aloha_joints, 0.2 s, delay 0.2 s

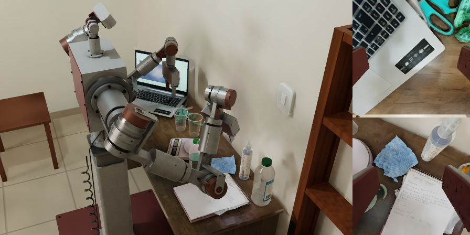R joints 145 -80 -109 -105 35 126 12, 482 -211 263, 39 17 -91, 41 -91 0, 58. L joints -115 -88 104 -107 -11 132 -19, 468 424 140, -2 0 -100, 0 -100 0, 84. Camera -251 -1454 1335, 31 77 -56, 93 -37 0
[-2.007, -1.531, 1.816, -1.874, -0.191, 2.298, -0.338, 1.00, 2.536, -1.404, -1.897, -1.831, 0.605, 2.202, 0.214, 0.69]

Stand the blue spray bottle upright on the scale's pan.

[-2.007, -1.531, 1.816, -1.874, -0.191, 2.298, -0.338, 1.00, 2.598, -1.359, -1.888, -1.640, 0.578, 2.087, 0.155, 0.69]
